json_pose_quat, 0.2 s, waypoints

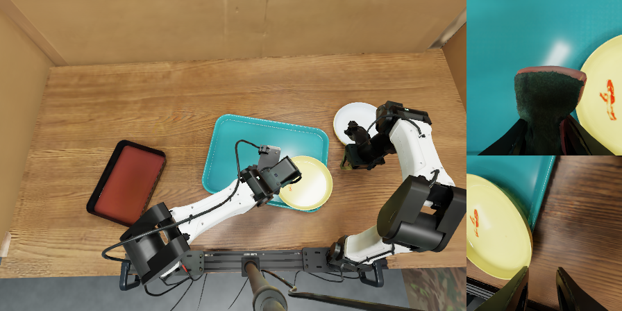R 267 -297 101, -11 27 -96, 10 -96 -28, 22. L 254 -44 92, 47 -11 -87, -25 -97 -1, 30. Camera 35 26 891, 33 3 -94, -2 -100 -4
{"right": {"position": [0.267, -0.297, 0.101], "rotation": [0.139, -0.988, -0.055, 0.047], "gripper": 0.022}, "left": {"position": [0.254, -0.044, 0.092], "rotation": [0.026, 0.960, -0.123, 0.249], "gripper": 0.030}}

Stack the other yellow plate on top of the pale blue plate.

{"right": {"position": [0.262, -0.286, 0.111], "rotation": [0.132, -0.987, -0.078, 0.038], "gripper": 0.023}, "left": {"position": [0.255, -0.044, 0.091], "rotation": [0.028, 0.960, -0.124, 0.248], "gripper": 0.027}}
